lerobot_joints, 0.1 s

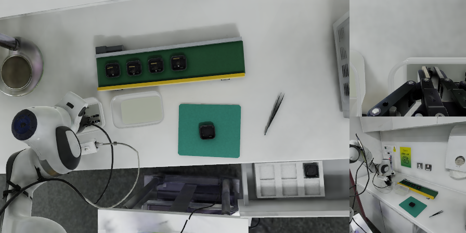R joints 24 13 0 -121 1 134 11, 522 231 15, 0 0 -100, -20 98 0, 12. Camera 549 -210 917, -1 17 -99, 0 -99 -17
{"j1.pos": 24.2, "j2.pos": 12.7, "j3.pos": -0.3, "j4.pos": -121.0, "j5.pos": 1.1, "j6.pos": 134.4, "j7.pos": 11.5, "grip.pos": 14}

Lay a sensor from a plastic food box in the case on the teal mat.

{"j1.pos": 24.1, "j2.pos": 8.2, "j3.pos": -0.3, "j4.pos": -119.0, "j5.pos": 0.9, "j6.pos": 127.7, "j7.pos": 11.2, "grip.pos": 0}
